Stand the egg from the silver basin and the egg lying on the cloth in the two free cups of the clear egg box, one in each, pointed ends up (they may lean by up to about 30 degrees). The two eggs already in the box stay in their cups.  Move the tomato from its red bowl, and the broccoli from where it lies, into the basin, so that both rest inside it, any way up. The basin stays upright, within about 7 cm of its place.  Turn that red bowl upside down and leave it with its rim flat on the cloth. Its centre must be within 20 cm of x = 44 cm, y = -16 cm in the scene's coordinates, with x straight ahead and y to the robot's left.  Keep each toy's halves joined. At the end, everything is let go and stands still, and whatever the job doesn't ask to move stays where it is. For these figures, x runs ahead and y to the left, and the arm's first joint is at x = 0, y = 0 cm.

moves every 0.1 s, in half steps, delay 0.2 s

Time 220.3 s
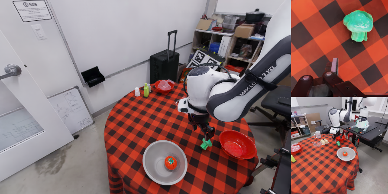C539 R563644346520598492542484411074e610488310

R525492510495488512500
R520492507495490512500
R514492505497492512500
R512492503497494512500
R510492503497494510500
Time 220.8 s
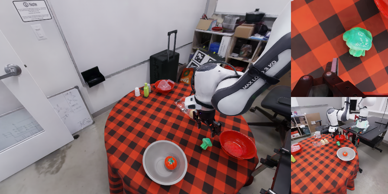C539 R570644350518598488549480415074e615487313

R510492503497494510500
R510492503499494510500
R506492500499496510500
R502492498499498508500
R496492496501498508500
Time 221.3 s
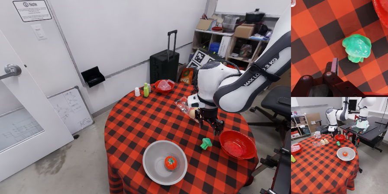C539 R573644352517598486552479417074e618487314

R494492496501498508500
R492492493501498508500
R494492496501498508500
R496492496502500506500
R500494498
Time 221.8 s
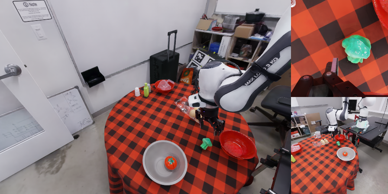C539 R574644352515598486553479418074e619487314

R500494500
R500498500
hold
hold
hold
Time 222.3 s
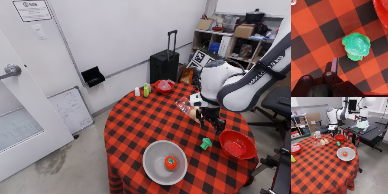C539 R574643351513598486553481418074e620486314

hold
R502526500
R506552498
R510576499500500500505
R514592499500500498505
R514592501
R506572504
R499560508
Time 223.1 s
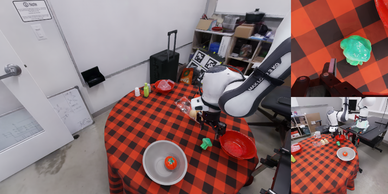C539 R575649350512598485554481418079e620489317

R497552512
R497548512504502496500
R499546512504502496500
R499544512504502494500
R501544512504502494500
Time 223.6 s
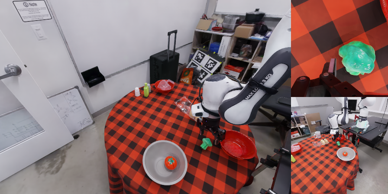C539 R577658348511598484554481418079e617495321

R499542512504500494500
R499542510504500496500
R501538510504502496500
R501532512504502494500
R501528512504502494500
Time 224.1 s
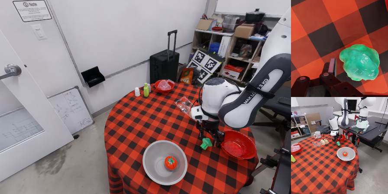C539 R577662348511598485555481418079e616498323

R499522514504502494500
R499522512504502494500
R499520512504502494500
R499520512502500494500
R499520510
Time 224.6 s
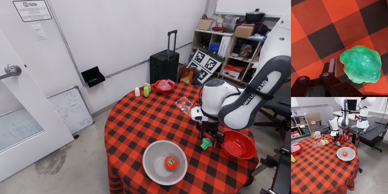C539 R577663348511598485554481418079e615499323

R500514506
R502508504
hold
R504496500
R504494498
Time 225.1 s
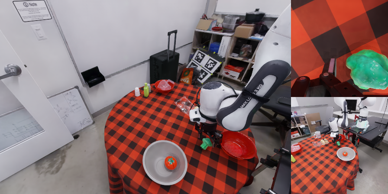C539 R577666350513598486554481418079e613502324

R504494496
R502494496
R502494498
R500494498
R500494498
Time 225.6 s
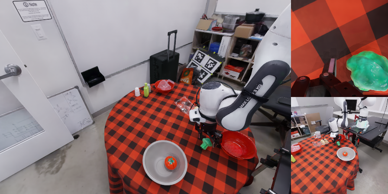C539 R577666350514598486554481418079e613502324

R500494498
R500494498
R500494498500500502460
R500496498500500502460
R500496496500500500460
R500498496500500500460
R502498494500500500460
R502500496500500500460
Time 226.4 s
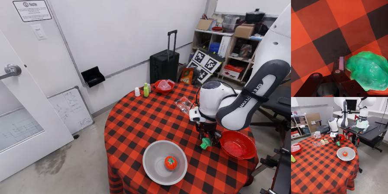C539 R577666350514598486554481418058e613501324

R500500496500500500460
R500500500500500502460
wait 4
R498464502502502502490
R498428502504502504490
R486392495506500504490
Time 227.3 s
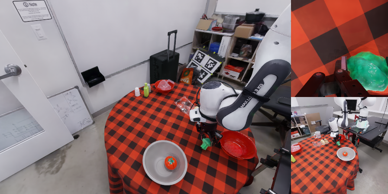C539 R577665349514598486554481418053e614500323

R477370486506500504490
R458392471504502504490
R441424458504502502490
R431456453
R423480451502504502490
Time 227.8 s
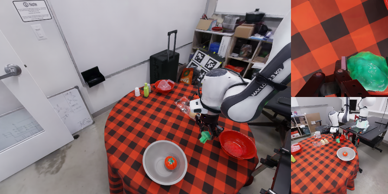C539 R571649349510599491555487418053e618490316

R415492454
R413496458502504502490
R406496464
R402496467504504504490
R400500469502504504490
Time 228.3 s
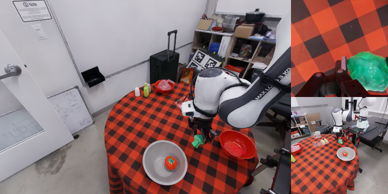C539 R558644340508599493556490418053e614486311

R398502467502504504490
R396506467502504504490
R398510467
R398514465500504502490
R396514465500504502490
